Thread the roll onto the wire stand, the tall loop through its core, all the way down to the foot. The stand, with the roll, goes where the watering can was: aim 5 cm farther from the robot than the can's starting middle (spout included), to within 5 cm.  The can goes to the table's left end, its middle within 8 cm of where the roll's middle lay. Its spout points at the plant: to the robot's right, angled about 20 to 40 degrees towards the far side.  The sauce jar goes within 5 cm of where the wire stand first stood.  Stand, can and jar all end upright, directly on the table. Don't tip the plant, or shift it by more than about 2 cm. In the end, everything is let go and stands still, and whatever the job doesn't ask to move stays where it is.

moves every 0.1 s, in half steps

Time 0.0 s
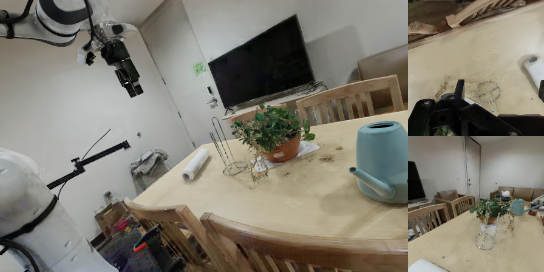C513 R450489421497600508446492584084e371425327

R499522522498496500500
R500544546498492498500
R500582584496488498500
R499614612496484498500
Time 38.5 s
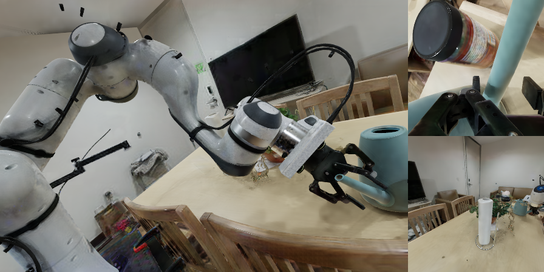C513 R565591344547573451419558509052e454467386

R502504500
hold
hold
R496500502
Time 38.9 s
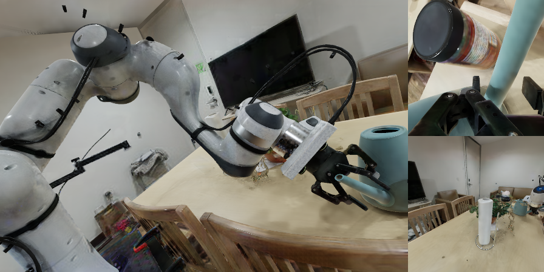C513 R565591344547573450419558509052e454468386

R496500504
R496500504
R496498504
R496498502
R498496502
R498496502
R498496502
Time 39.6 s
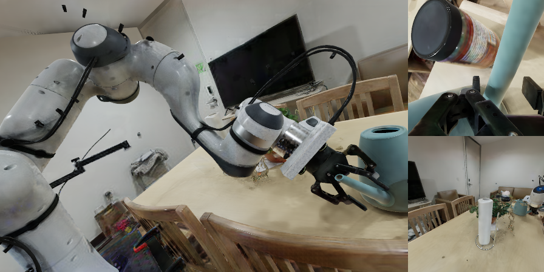C513 R565591344547573451419558510052e454467386

R498498500
hold
R496500498
R496500498
R496500500
R498498496
R502494492
R502494492
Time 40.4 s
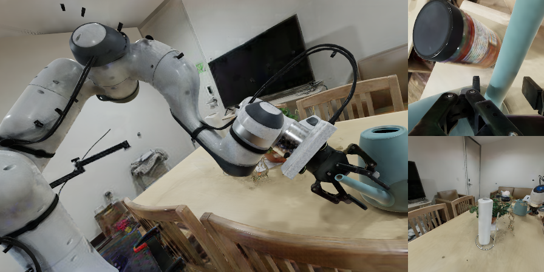C513 R565591344547573451419558510052e454467385

R504492492
R502494494
R502496498
R500498500498498502460
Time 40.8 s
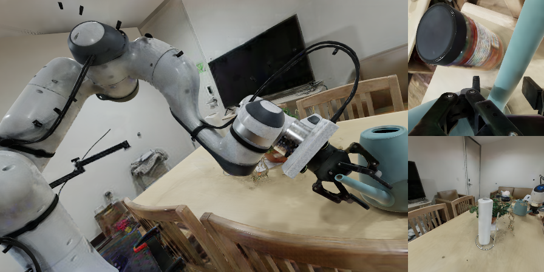C513 R566590343547574451420558511050e455466384

R500500500498498502460
R500500500498498502460
R500500498498498502462
R500500498498498502471
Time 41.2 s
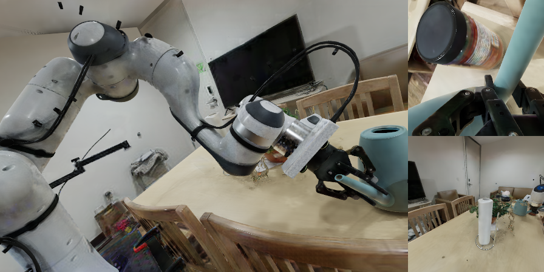C513 R566590343547574451419558510024e455466384

R500500498498500502477
R500500498498500500477
R500500498498500500477
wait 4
R500490500
R500480500
